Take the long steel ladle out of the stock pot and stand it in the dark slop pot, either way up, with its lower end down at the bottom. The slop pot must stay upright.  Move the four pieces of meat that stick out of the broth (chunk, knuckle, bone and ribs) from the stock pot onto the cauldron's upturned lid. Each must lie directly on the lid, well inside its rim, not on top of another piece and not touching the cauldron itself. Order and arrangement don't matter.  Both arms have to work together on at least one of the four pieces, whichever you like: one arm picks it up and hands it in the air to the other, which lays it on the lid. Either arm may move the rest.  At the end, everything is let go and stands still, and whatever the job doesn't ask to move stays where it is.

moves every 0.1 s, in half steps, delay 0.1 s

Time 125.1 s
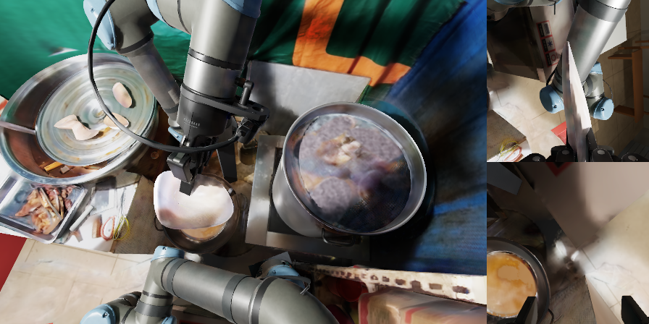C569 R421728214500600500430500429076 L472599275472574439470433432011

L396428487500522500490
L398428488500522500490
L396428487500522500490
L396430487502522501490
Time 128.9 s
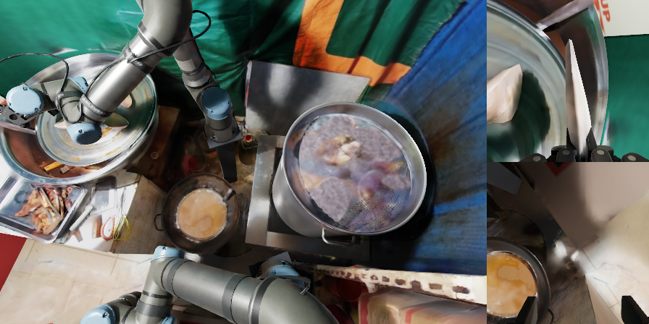C569 R421728214500600500430500429076 L311685389446566552449425542010

L540572669502530501490
L537552623502522501490
L525530574502514501490
L512514532500506500490
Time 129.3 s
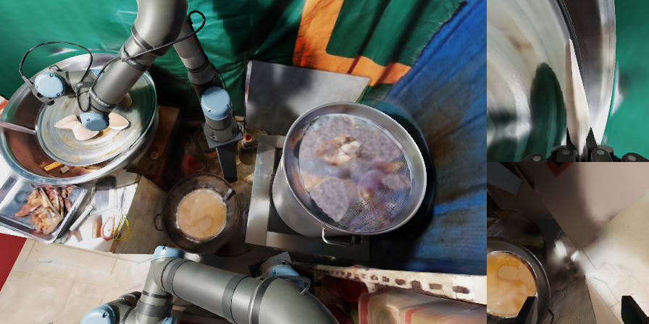C569 R421728214500600500430500429076 L318698419456565561458424550010

L503504508
hold
hold
hold
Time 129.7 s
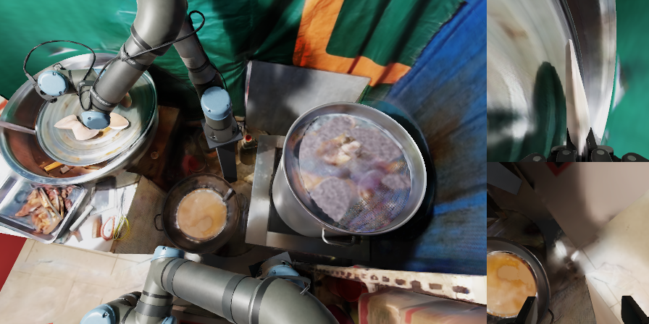C569 R421728214500600500430500429076 L319699421457565562459424551010

L505510494
L510520489
L512528484
L509522486
L503516493500500500532
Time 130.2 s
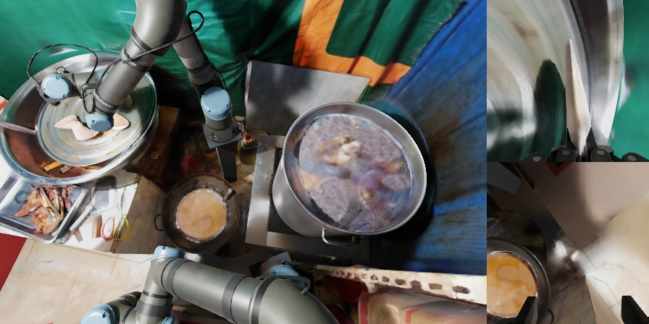C569 R421728214500600500430500429076 L320702420457566562458425551010

L500512500500500500532
L504518497499500497540
L511526492495500496529
L513532486492500494517
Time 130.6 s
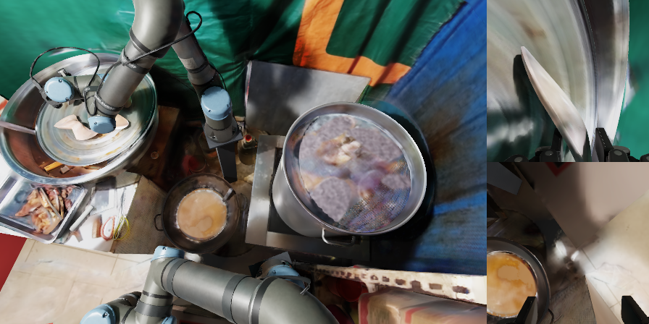C569 R421728214500600500430500429076 L321705419457566562458425551039

L510526487494500495505
L511522485492502494506
L515522483489502490506
L517522477485500489506
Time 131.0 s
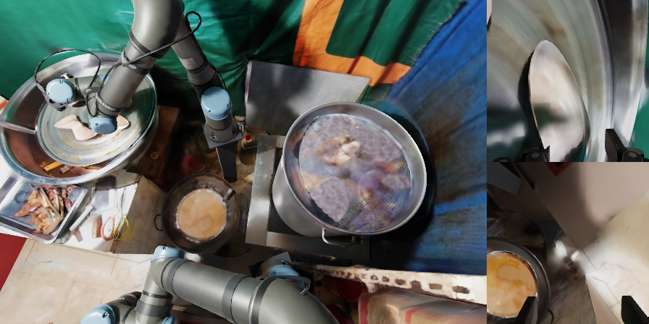C569 R421728214500600500430500429076 L323710416460571559456429555053

L514518480487500490500
L515510478486500491500
L515506476486502491500
L519502474485500491500
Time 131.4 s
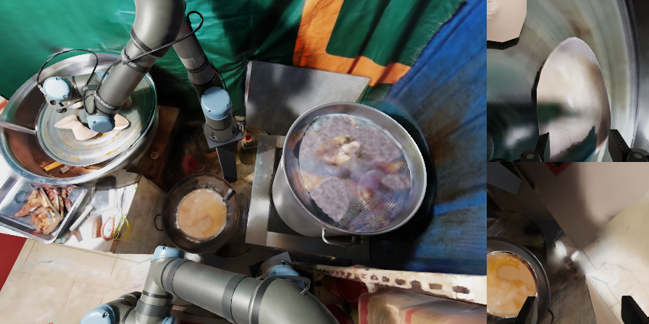C569 R421728214500600500430500429076 L326713412465578552451437561056

L513502482492500494500
L514490480494500495500
L518480475494500495500
L518448471492500494500
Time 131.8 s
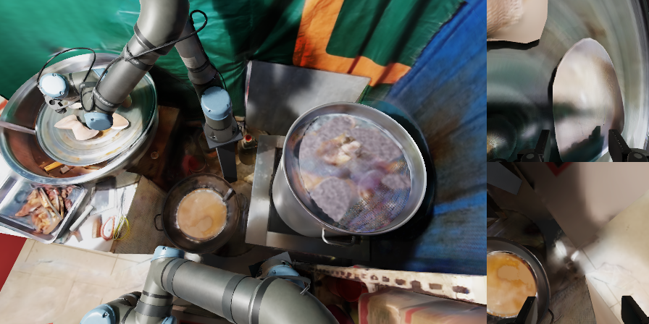C569 R421728214500600500430500429076 L329712409469582548449443565056

L514424474494500495500
L514396474
L520388472
L521382470
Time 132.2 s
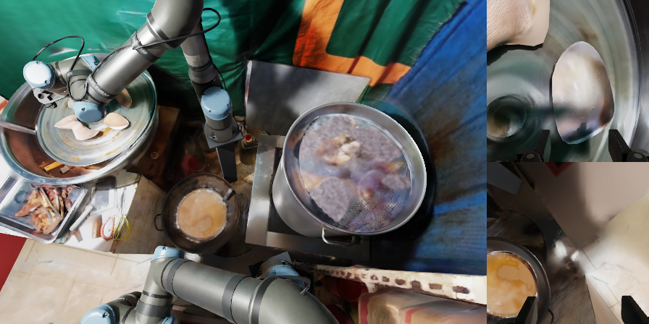C569 R421728214500600500430500429076 L332698404472585545447447567056

L521382470
L521382470
L521380470
L514424480
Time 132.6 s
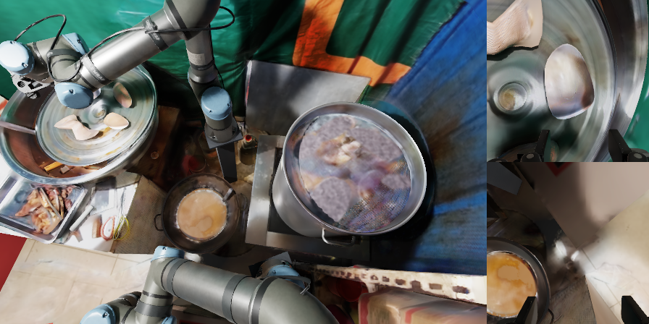C569 R421728214500600500430500429076 L336676398472585545447447567056

L506468492
hold
hold
hold
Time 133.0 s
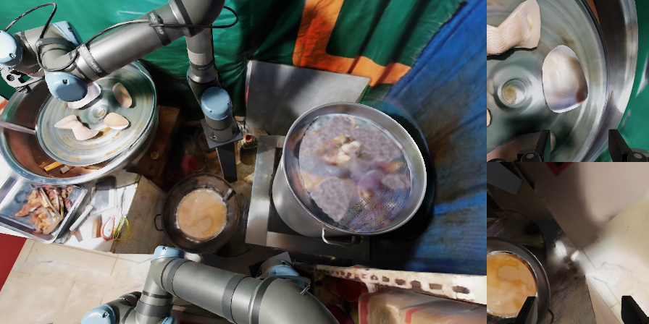C569 R421728214500600500430500429076 L337669397471585545448447567056

hold
hold
hold
hold
